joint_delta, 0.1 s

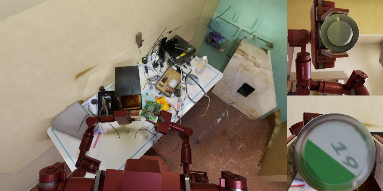R joints 112 -101 -84 -74 93 77 -89, 411 -25 248, 25 93 27, 97 -26 0, 49. L joints 59 95 -74 -85 -90 67 -27, 410 46 238, 8 -99 10, 2 10 99, 74. Camera 43 -8 1198, 48 2 -88, 4 -100 0

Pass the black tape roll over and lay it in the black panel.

R499502502498501500503457
